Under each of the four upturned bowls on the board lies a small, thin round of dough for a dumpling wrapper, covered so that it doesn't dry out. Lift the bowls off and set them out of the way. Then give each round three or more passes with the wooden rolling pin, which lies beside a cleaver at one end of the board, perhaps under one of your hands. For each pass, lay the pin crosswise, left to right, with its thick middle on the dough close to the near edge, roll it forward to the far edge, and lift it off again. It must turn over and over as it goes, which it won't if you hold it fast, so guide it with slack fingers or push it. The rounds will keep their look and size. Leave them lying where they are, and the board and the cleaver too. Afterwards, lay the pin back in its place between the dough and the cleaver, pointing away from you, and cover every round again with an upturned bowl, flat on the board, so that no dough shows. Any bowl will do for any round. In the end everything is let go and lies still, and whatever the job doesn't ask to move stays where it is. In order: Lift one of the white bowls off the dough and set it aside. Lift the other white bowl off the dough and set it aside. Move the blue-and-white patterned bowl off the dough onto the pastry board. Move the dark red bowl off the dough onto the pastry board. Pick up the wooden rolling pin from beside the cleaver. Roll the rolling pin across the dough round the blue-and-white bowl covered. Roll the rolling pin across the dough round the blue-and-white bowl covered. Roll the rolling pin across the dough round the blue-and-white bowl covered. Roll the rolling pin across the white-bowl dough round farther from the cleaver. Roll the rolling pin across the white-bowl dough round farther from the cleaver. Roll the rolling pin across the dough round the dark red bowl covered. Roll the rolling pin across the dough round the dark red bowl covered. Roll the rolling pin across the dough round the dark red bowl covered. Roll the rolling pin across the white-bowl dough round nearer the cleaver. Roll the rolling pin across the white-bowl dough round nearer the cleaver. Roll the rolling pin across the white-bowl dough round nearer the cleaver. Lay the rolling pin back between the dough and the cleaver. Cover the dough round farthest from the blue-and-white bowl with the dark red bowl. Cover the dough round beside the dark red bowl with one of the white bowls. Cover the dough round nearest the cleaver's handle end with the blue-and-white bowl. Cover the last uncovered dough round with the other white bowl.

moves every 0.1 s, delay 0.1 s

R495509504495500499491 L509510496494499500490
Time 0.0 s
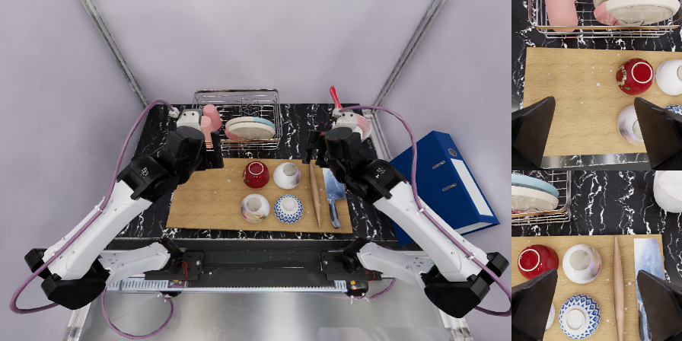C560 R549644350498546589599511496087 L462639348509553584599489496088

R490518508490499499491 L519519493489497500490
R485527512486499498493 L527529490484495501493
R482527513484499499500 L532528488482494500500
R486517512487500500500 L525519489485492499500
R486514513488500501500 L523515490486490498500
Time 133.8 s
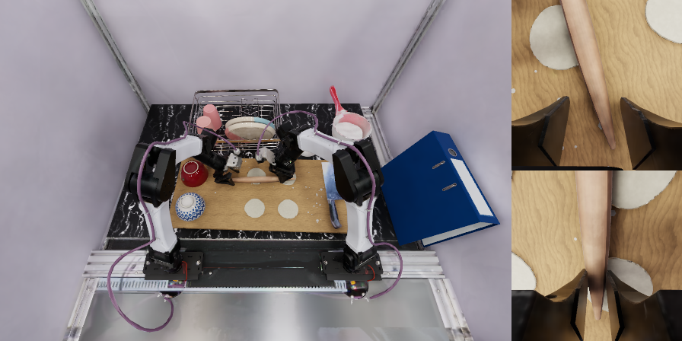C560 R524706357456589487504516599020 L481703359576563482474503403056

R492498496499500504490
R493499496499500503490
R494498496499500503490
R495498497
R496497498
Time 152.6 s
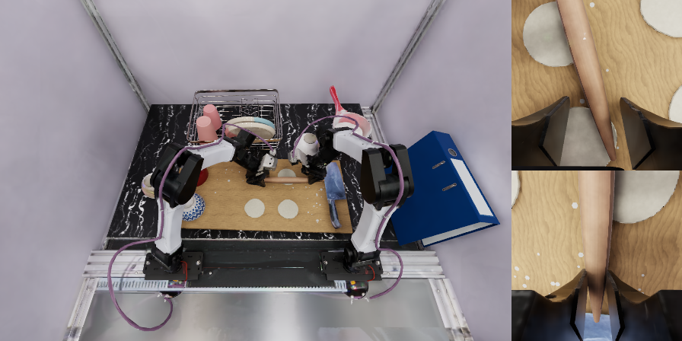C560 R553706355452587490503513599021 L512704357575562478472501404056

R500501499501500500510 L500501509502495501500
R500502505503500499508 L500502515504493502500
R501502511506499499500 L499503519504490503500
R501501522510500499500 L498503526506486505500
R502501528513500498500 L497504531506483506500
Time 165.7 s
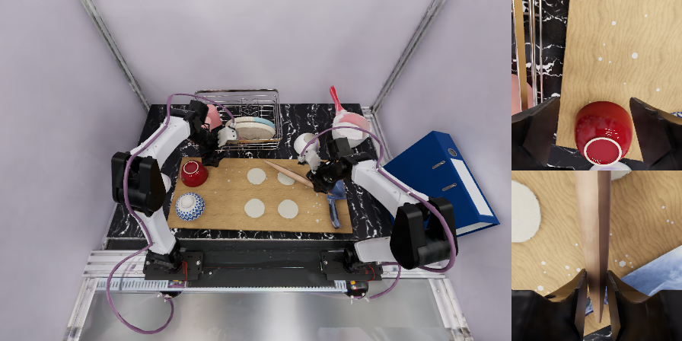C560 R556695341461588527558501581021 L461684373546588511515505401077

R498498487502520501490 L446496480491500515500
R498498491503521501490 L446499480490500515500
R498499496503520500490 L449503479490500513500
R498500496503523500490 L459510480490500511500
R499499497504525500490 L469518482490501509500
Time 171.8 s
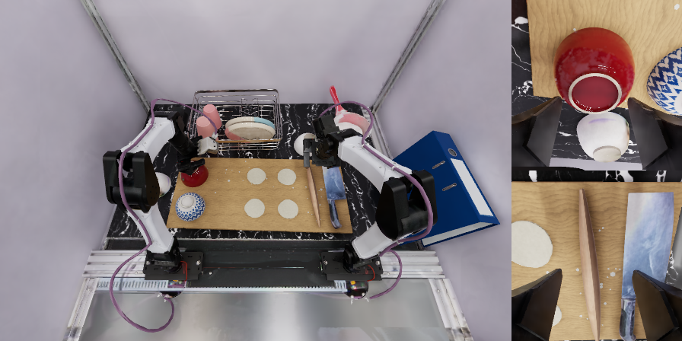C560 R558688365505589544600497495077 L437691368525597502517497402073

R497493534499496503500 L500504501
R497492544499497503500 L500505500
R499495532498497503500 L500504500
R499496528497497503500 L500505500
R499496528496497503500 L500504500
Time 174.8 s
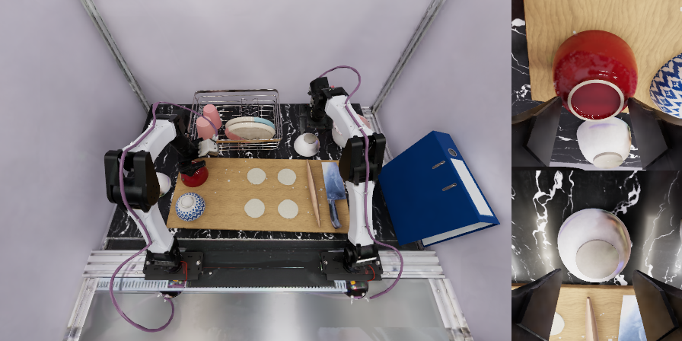C560 R558690406501591541600500497077 L437694368525597502517498402073

hold
hold
hold
R500501501501500500493 L500500500500499499471
R500502501501500500493 L500500500500499499471
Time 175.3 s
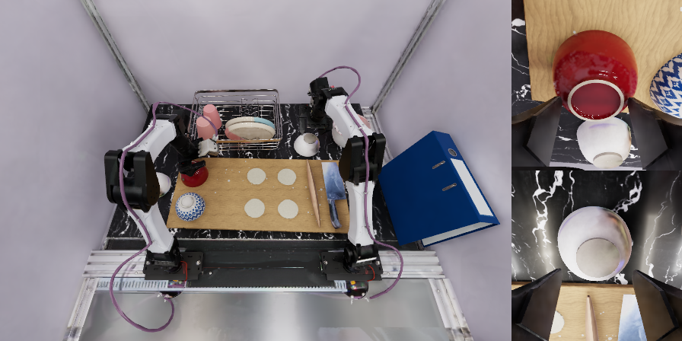C560 R558690406501591541600500497076 L437694368525597502517498402065

R500504501501500500494 L500500500500500499479
R500506501 L502502500499500499485
R500508501 L502502500499500499485
R500509500 L502501500499500499485
R500509500 L501499500
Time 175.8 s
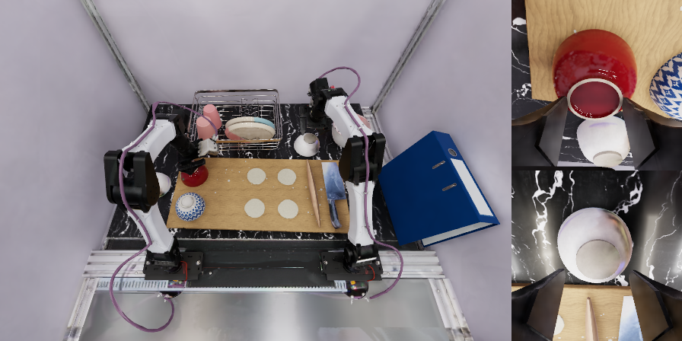C560 R558691406501591541600500497071 L437694368525597502518498402060

R500509500 L501497500
R500509500 L502490500
R500508500 L502482500
R500505501 L508469501
R500504501 L514456501
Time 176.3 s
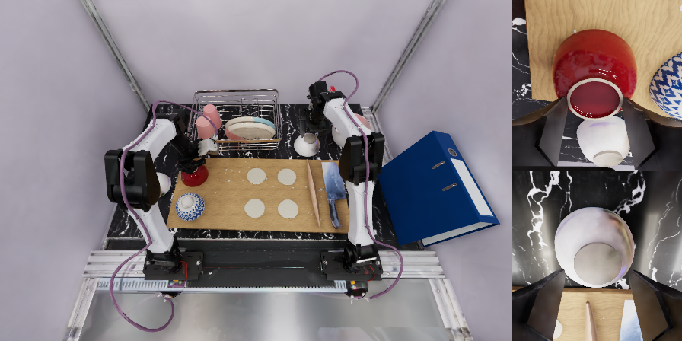C560 R558694406501592540600500497071 L437693368524597501518497402060

R500502501 L514458501
R500503500 L527467500
R500502500 L537480495
R500503499 L546484494
R500503499 L550484499
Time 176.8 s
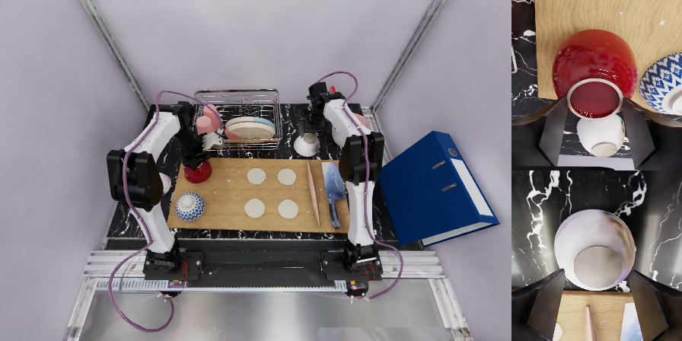C560 R558695406501591541600500497071 L444686368524597500517495402060

R500504499 L549484502504498499490
L547485504504497499490
R500502500 L546485505504497500490
R500503499 L547485507505497500490
R500503499 L547485507506497500490
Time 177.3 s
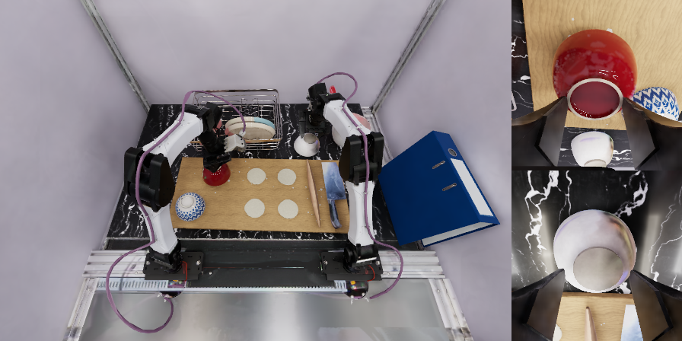C560 R558696406501591541600500497071 L463686365524597497515493401060

R500503499 L547485506506497500490
L547484507506496499490
R500502500 L548483508506496499490
R500502499 L547484507506496499490
R500502499 L547484505505497499490
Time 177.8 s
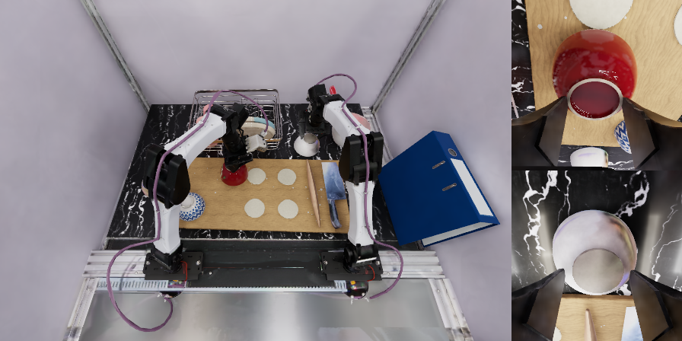C560 R558697406501591541600500497071 L482687365524597498516494401060

R500502499 L545484503504497499490
L531483503504497500490
R500501500 L525487502504497500490
L520490501504498500490
L521492503504498500490
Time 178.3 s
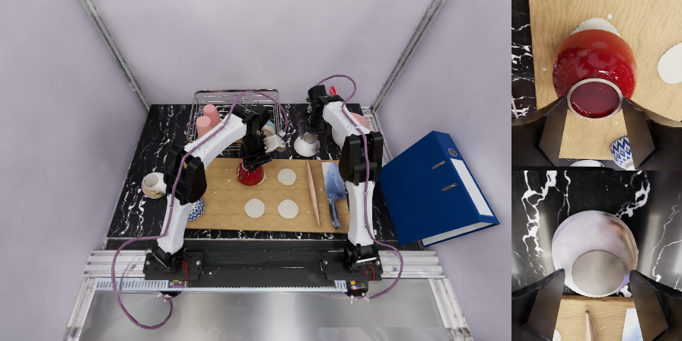C560 R558698406501591541600500497071 L497688365524597498517494402060

R500501499 L522492504505499499490
R500502499 L517489504505499499490
L511490504505499498490
R500496501 L506489506506499498490
R501495500 L505491507506499498490
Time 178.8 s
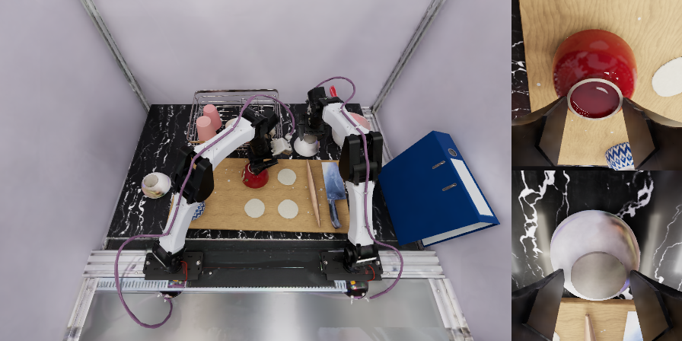C560 R558700406501592540600500497071 L502691364522598497518493402060

R501495500 L505494507506499498490
R501496500 L505497506506500498490
R501495500 L504499505506500498490
R501496500 L504497505506500498490
R501496500 L505493505506500497490
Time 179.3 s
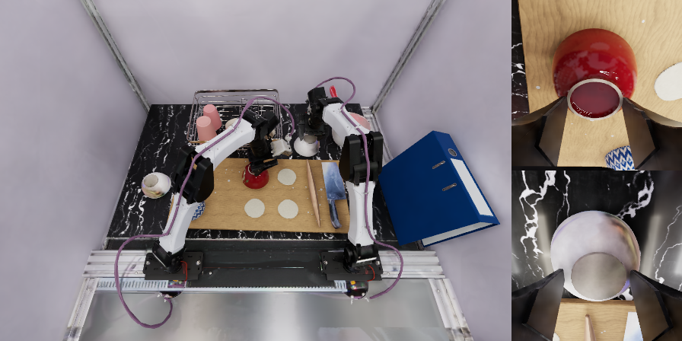C560 R558700406501591541600500498071 L502693365522598497519493402060

R501496500 L505493506506500498490
R501496500 L505492506506500498490
R501496500 L505492506505501498490
R501497500 L505492506505501498490
R501498500 L505492506506501498490
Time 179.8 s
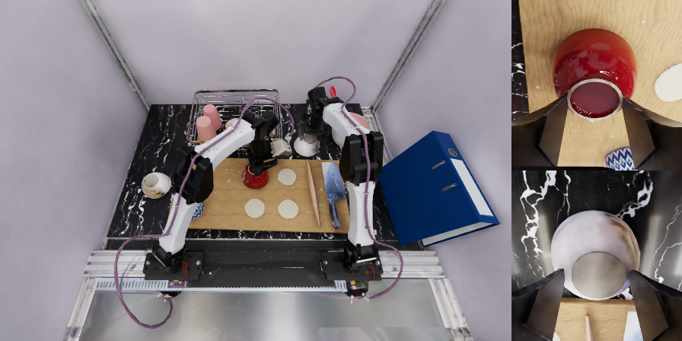C560 R558699406501591541600500497071 L502693365522598498519494402060

L505492506505501498490
L505493505505501498490
L504492505504500497490
L502492502503500498490
L500492500
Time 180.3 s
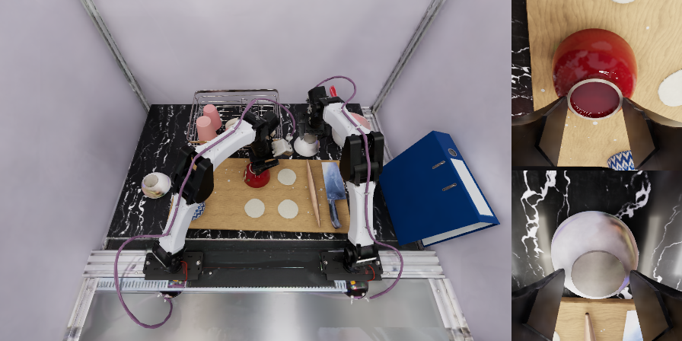C560 R558699406501591542600500497071 L503693366523597501518497402060

L500492501
L500492500
L499493499
L498493498
L498495498
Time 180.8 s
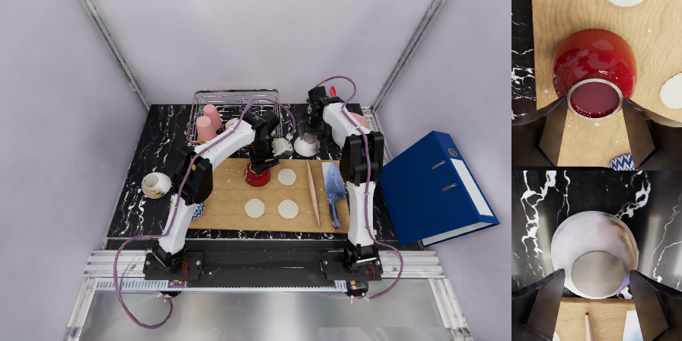C560 R558699406501591542600500497071 L504692366525597503518499402060

L498498498
L498501498
L498502498
L498501498
L498501498
L499501499
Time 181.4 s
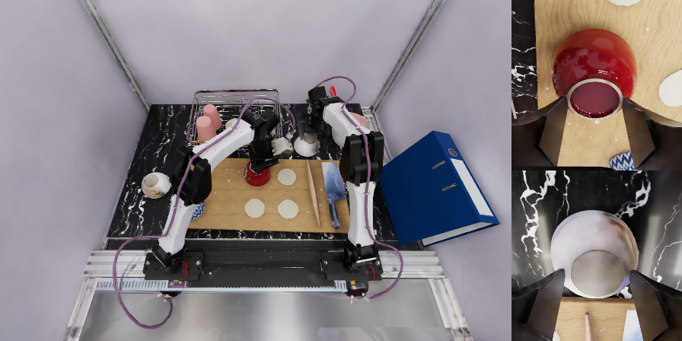C560 R558699406501591541600500497071 L503691366525597503518499402060

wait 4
L501503501
L501505501
L501508501
L501511501
L501511501
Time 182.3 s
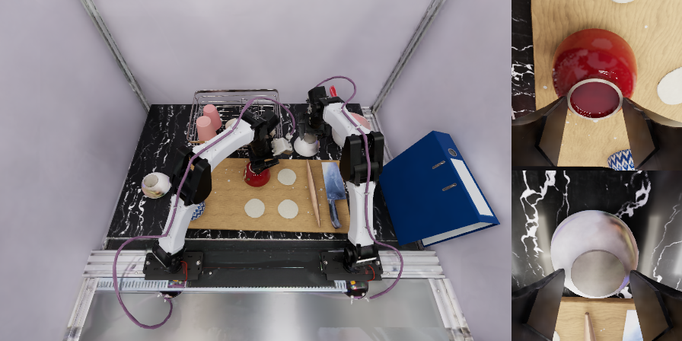C560 R558699406501591541600500497071 L503692366524597502518498402060

L501509501
L502506502
L502505502
L501505502
L501505502
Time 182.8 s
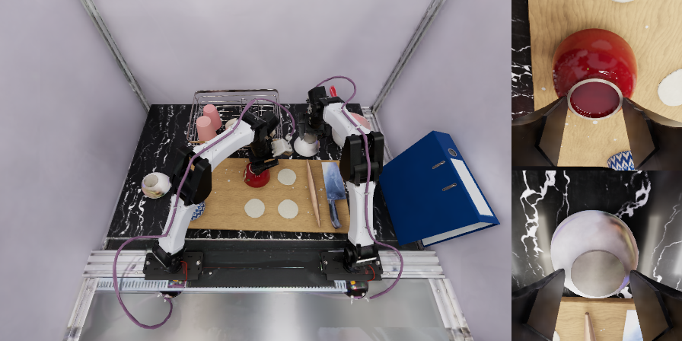C560 R558699406501591541600500497071 L503693366524597502518498402060

L501505501
L501504501
L501502501
L501502501
R500500500500500500470 L501503501500500500519
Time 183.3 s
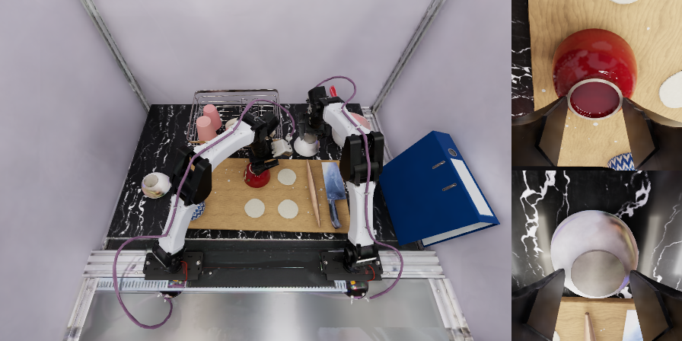C560 R558699406501591541600500497071 L503693366524597502518498402060

R500500500500500500470 L501504501500500500519
R500500500500500500479 L500504500500500500517
R500504500500500499487 L499504498
R500503500500500499487 L498492497
R500503501500500499487 L498479497
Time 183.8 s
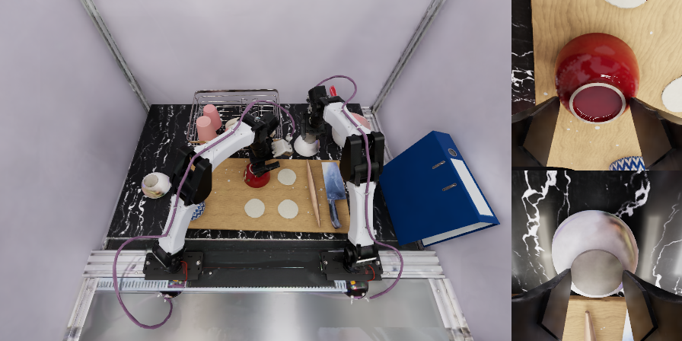C560 R558698406501591542600500497055 L504694366525597504518499402078

R500497501 L495465496
R499491501 L492453494
R499491500 L490463492497499502500
R499477502 L475476483496494503500
R498466503 L463488476496488502500
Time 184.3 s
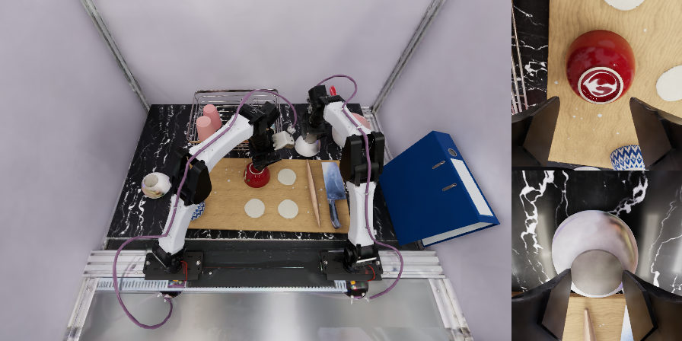C560 R559697405502591541600499497055 L504683367527596506518501402078

R498463503 L460493476496487502500
R495464498 L458491482500484500500
R493472488 L462492491503482498500
R492477482496500500490 L462500489502482499500
R485482473497500500490 L462501488501482499500
